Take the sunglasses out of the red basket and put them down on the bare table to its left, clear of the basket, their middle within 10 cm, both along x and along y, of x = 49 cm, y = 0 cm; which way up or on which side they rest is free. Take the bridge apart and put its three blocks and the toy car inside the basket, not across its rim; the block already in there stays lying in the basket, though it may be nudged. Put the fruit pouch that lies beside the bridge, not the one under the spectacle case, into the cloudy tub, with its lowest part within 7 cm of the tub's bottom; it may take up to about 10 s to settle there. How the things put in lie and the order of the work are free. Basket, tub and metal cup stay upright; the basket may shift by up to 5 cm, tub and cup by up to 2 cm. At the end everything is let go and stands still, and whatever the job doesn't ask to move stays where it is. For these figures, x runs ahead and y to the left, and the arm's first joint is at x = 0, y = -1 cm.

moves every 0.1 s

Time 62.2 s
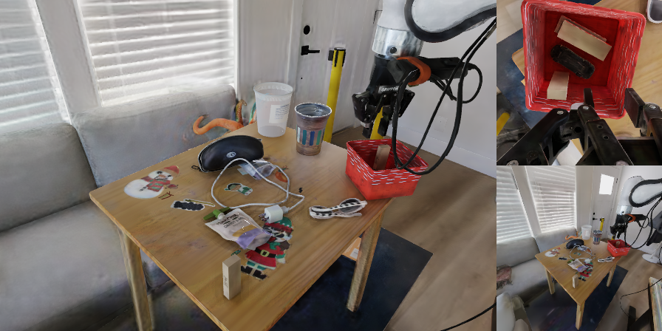C532 R571580412500600503405501469037e654499324

R468500457497495500500
R468501457497495500500
R467501456497496500500
R466501456496496500505
R465501456496495500505
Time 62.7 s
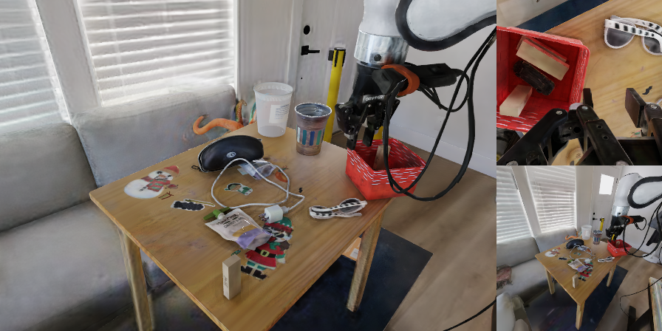C532 R559580398500600503408501462040e653499323

R465502457496495500500
R464502459496495500500
R462501459497496500500
R461500461497496500500
R459500461497495500500
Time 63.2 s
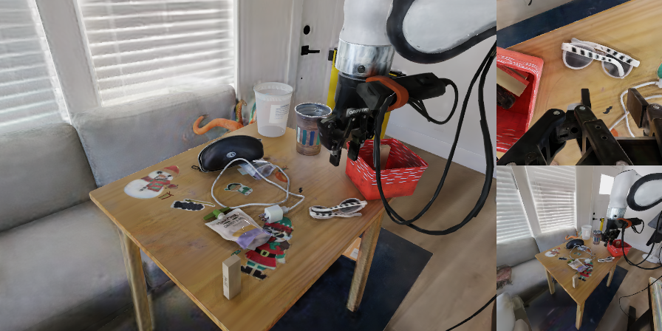C532 R547581384501600503411502455042e650499323

R458500461496495501500
R458500461496495501500
R458500461496496500500
R458500461496496500500
R458500461496495500500
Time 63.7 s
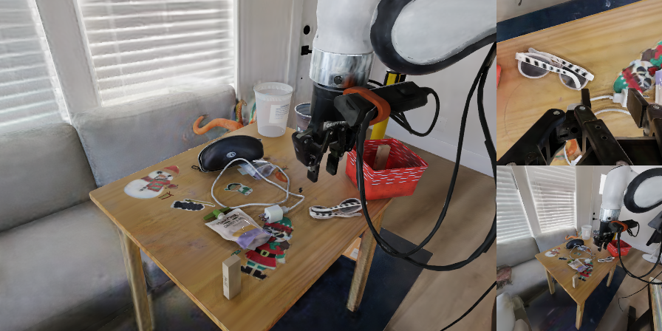C532 R534582371500600503415502448042e645499324

R458501460496495500505
R459501460496495500505
R459500460497495500500
R459500460497495500500
R459500460497495499500
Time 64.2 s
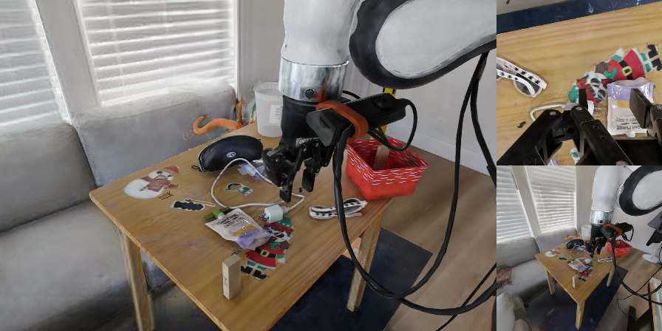C532 R522582359499600502419501442047e638500326

R459500462497495499500
R460501463498495498500
R461501463499495498500
R463501465499495497500
R473500474499497497500
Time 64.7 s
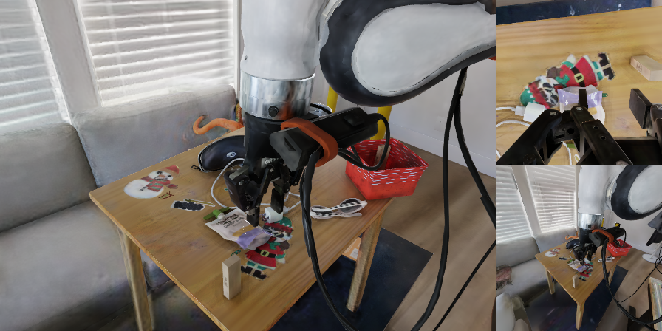C532 R507583344498600501424499435047e628502329

R477499477499498497500
R480499481499498497500
R481498481499498497500
R483498481499498497500
R485499483500498497500
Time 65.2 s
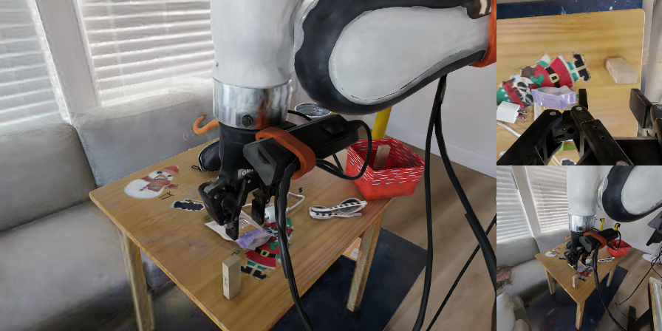C532 R501583339498600500426498433047e622504330

R488499486500499497500
R490499487
R492499488499499497500
R492499489
R493499489
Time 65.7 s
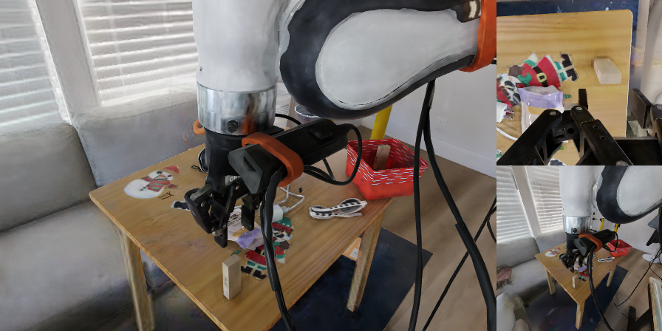C532 R497583335498600500427499431047e618506330

R494499490
R496499491
R498499493
R500499494
R500499495
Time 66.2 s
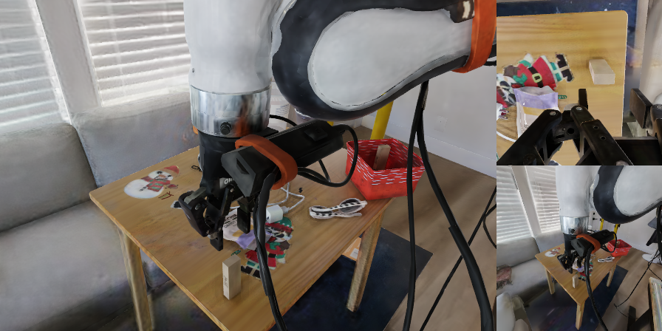C532 R496583334499600500428499431047e617507331

R500499496
R499499497
hold
hold
hold
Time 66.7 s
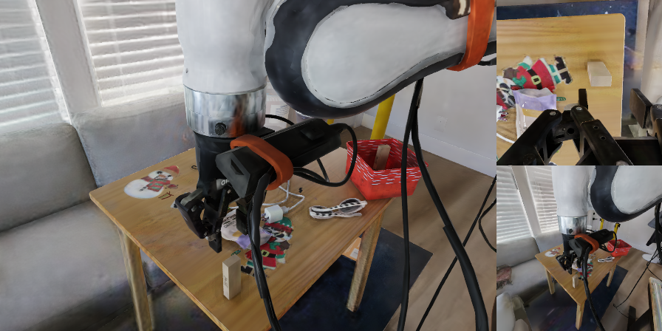C532 R496583333501600500427500431047e615508331

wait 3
R500515500
R499530500
R499537499
R498539499
R499533500
